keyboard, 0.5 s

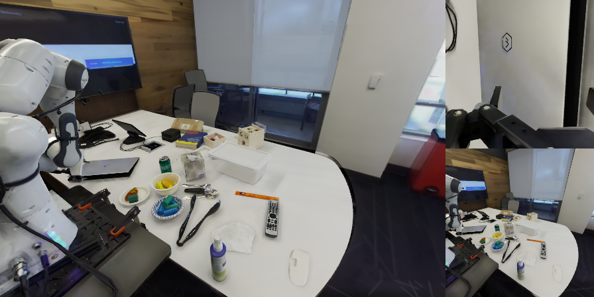R -802 604 904, 7 69 72, 6 72 -69, 88. Camera 678, -1 47 88, 100 3 0

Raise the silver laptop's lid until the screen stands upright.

> a4 r2 w30
